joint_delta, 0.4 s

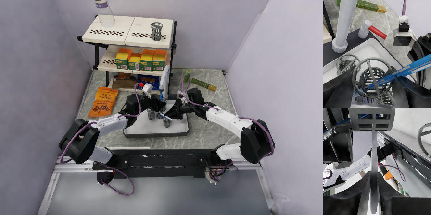R joints 28 80 46 -7 -45 75, 222 -20 179, 13 88 -46, -32 -40 -86, 13. L joints -36 84 38 36 17 -23, 315 10 180, 61 -78 -15, -67 -60 44, 56. Camera -131 33 864, 51 -3 -86, -3 -100 2

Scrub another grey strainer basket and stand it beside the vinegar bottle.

R504456470512497503487 L500500500501500500459
